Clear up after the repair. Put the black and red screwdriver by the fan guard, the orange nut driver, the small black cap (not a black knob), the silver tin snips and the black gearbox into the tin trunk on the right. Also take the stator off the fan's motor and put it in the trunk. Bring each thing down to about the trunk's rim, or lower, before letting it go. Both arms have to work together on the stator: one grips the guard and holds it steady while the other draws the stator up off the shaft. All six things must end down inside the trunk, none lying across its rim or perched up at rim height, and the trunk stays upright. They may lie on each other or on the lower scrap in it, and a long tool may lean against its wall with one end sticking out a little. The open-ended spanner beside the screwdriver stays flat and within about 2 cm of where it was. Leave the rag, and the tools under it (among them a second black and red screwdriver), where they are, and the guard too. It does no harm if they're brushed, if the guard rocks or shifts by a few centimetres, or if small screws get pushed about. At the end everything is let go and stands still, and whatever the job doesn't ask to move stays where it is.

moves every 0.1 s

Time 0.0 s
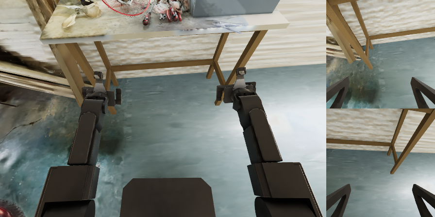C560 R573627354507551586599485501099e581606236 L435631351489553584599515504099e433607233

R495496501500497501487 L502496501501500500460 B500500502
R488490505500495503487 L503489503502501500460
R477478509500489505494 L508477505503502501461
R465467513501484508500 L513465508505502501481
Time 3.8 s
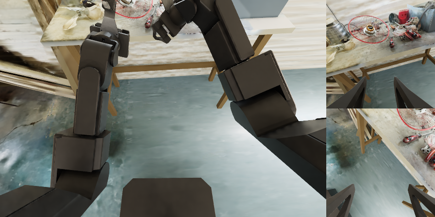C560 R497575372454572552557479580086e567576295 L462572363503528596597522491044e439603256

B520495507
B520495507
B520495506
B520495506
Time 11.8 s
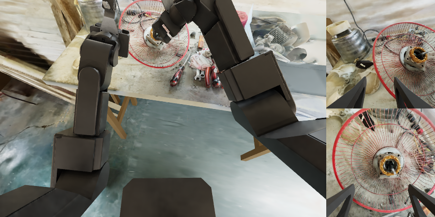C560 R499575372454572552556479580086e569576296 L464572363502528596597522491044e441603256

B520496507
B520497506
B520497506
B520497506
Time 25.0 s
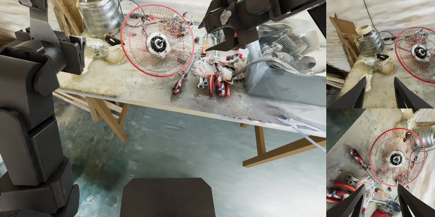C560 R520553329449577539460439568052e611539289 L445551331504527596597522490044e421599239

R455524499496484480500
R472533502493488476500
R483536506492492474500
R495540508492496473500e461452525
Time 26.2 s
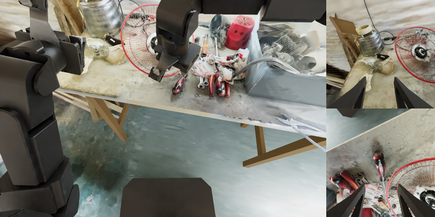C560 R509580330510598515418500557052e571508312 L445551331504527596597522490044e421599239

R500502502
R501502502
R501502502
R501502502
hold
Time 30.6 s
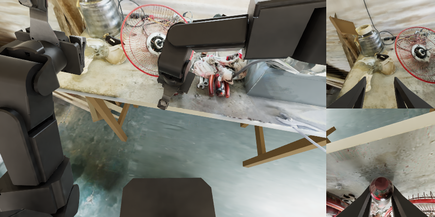C560 R511603330515595528411500546028e568523312 L445551331504527596597522490044e421599239

R485494475496497501490e489488502
R482494470495497502490e487488502
R483493470496496502490
R485494470496497502490
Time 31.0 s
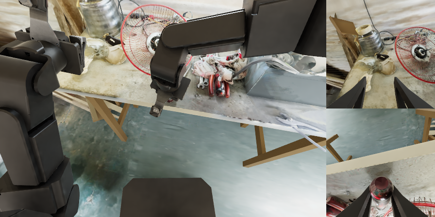C560 R506601320512597523411500546029e564519313 L445551331504527596597522490044e421599239

R485493469495497502490
R484491468495497502490
R488479467495497504490
R494466468495497506490
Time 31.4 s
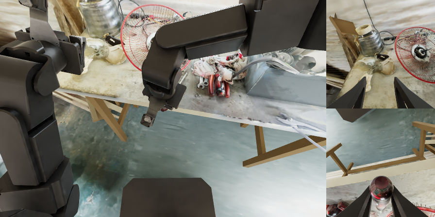C560 R500595309508599515411500545028e564516313 L445551331504527596597522490044e421599239

R502454473497498510490
R509448477497500514490
R519445480500499521490
R525444482505497526490
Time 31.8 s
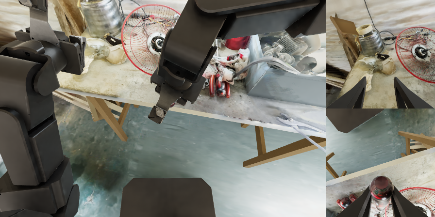C560 R505575302486598514413480546028e582508308 L445551331504527596597522490044e421599239

R535448483507498528490
R537453485508497529490
R549464490507498522490
R559472498508501514490
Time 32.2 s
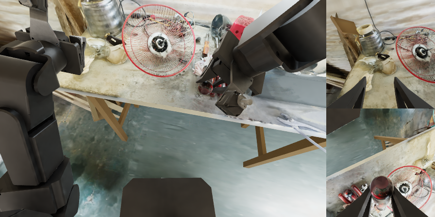C560 R520560300455587522424450541028e615512290 L445551331504527596597522490044e421599239

R563483509508504505490
R564493513506505497490
R557498515504505495490
R550496517504505496490
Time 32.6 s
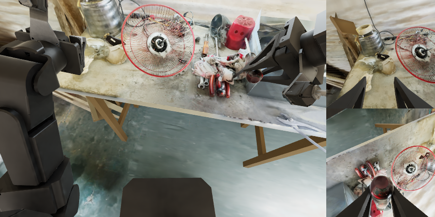C560 R548556306458585533424448538028e634515265 L445551331504527596597522490044e421599239

R550497518504505496490
R550497518504505497490
R550498516503506496490e515487461
R550499515503505496490e512481464
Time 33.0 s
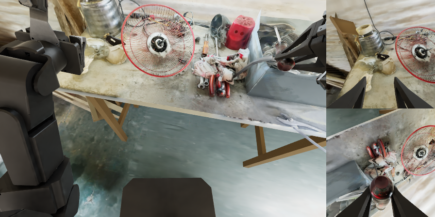C560 R568555314465584541423450539028e640515251 L445551331504527596597522490044e421599239

R554501516503505494490
R554503514502506495490
R558502518503506494490
R565502521502507494490
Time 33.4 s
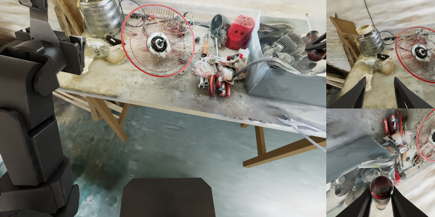C560 R586555320474584547420454538028e643510240 L445551331504527596597522490044e421599239

R569502522502507495490
R572501523503508494490
R573501523503509494490
R572501523503508495490
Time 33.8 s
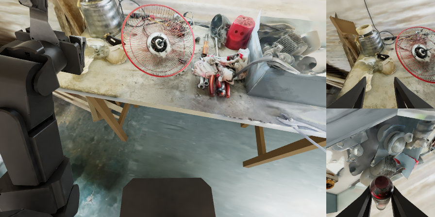C560 R615555331486583553418460541028e644508234 L445551331504527596597522490044e421599239

R573501523503508494490
R576502522503509494490
R574508521501509494490
R573513521498509493490
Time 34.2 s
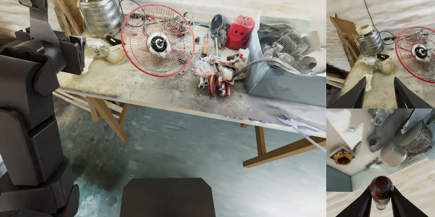C560 R644555340500582557418467546028e643509237 L445551331504527596597522490044e421599239

R552533517489510491490
R536549511481513490490
R512558507478509492490e487519548
R502559504479508492490e484522547
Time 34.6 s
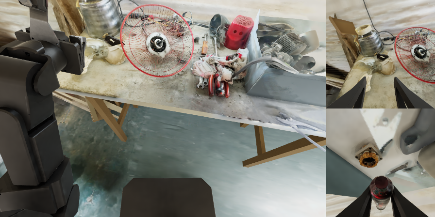C560 R657573344520592533423494563028e640513252 L445551331504527596597522490044e421599239

R497551500488505497490
R500537500496502499490
R504523497
R503516497
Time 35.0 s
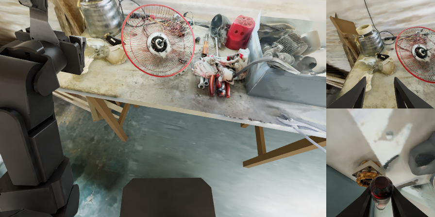C560 R657586343523594526425500566028e637518259 L445551331504527596597522490044e421599239

R498509500499500501521
R496505501499500501521
R497502502500500501518
R498502501
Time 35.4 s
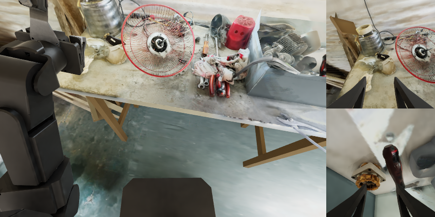C560 R657587344523594526425501566047e637519259 L445551331504527596597522490044e421599239

R498502501
R498502501
R497502501
R498502501
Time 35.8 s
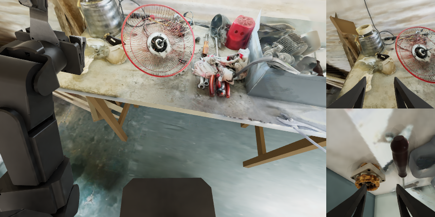C560 R657587344523594526425500566047e637519260 L445551331504527596597522490044e421599239

R499502500
hold
hold
hold
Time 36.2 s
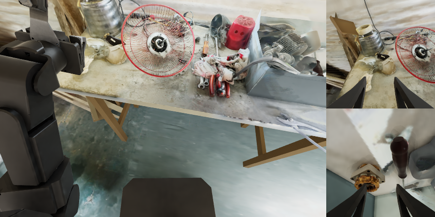C560 R657588344523594526425500566047e637519260 L445551331504527596597522490044e421599239

hold
R500493500501499501500
R499486500502498502500
R499467501506495504500
R499448501509493506500
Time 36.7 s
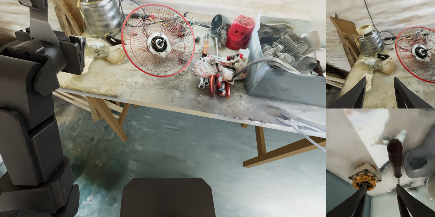C560 R655583343516595528421495562047e638517257 L445551331504527596597522490044e421599239

R487435506511492508493
R470436511511489509493
R448454516508487507500
R437469518505488505500
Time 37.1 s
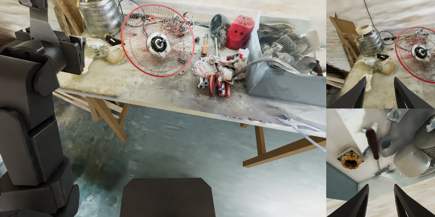C560 R644564347502592539417480552040e640512252 L445551331504527596597522490044e421599239

R428485520502488503500
R422490523502488502500
R422492521502488503500
R425492520502489503500
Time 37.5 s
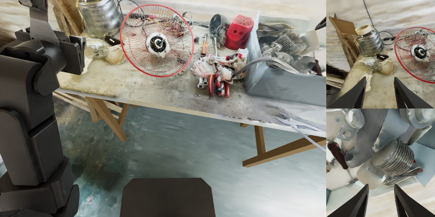C560 R617563354493592538412477541040e636514263 L445551331504527596597522490044e421599239

R428491519502490502500
R427491520502490502500
R427491519502490502500
R428493518501490503500
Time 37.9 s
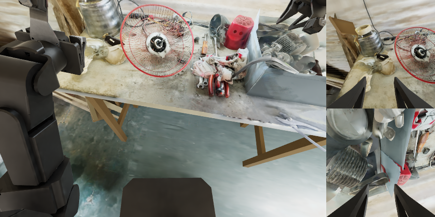C560 R589563362486592536409474531040e627516277 L445551331504527596597522490044e421599239

R429493517501490503500
R432494518501491502500
R434495519501492501500
R437498520500493501500
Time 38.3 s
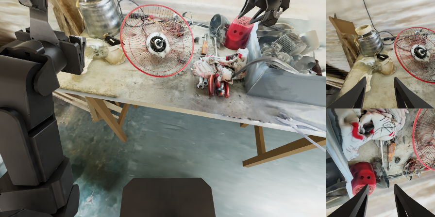C560 R560562369478591534406470519040e613517291 L445551331504527596597522490044e421599239

R444514521499494494500
R452529521499496488500
R471542516498500484500
R490546513498502481500
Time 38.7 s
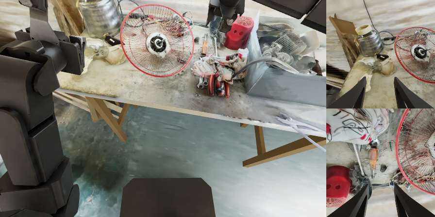C560 R541573376491594532402486514040e594519304 L445551331504527596597522490044e421599239

R503536509498503485500
R508526505498503490500
R508510504500502495500
R505502502
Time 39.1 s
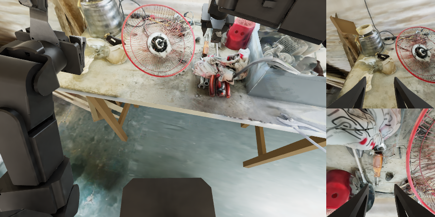C560 R543582378502596530401497517040e587520307 L445551331504527596597522490044e421599239

R504500501
R503500501
R503500501
R503500501
R503500501
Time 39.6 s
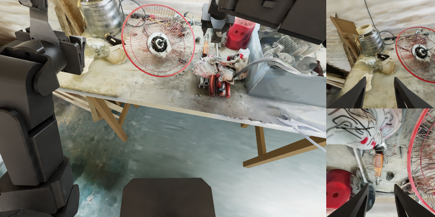C560 R543582378503595530401497517040e587520307 L445551331504527596597522490044e421599239

hold
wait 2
R502502502
R502504504
R503511508
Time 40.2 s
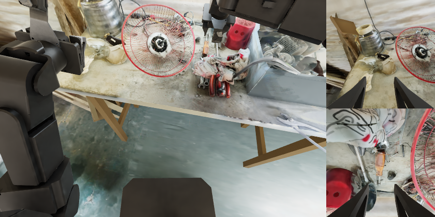C560 R545583379503595531402498517040e586521308 L445551331504527596597522490044e421599239

R503518511498499500500
R502523513
R505524516498501500500
R506525516497501500500
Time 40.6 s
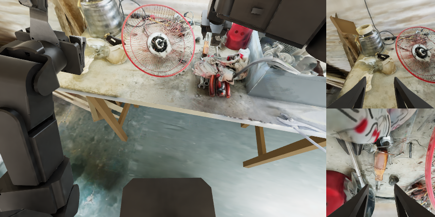C560 R546591385502596529401498515040e581524309 L445551331504527596597522490044e421599239

R507525515497502500500
R505525510498503499500
R503525505498503498500
R499522500498502497500
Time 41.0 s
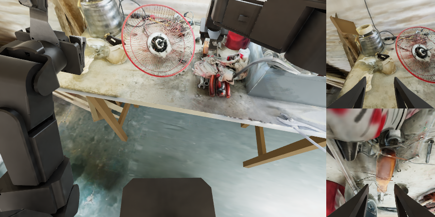C560 R548600389505596526402500518040e574528311 L445551331504527596597522490044e421599239

R498518499498502497500
R497512499
R498508500500501499500
R499505500
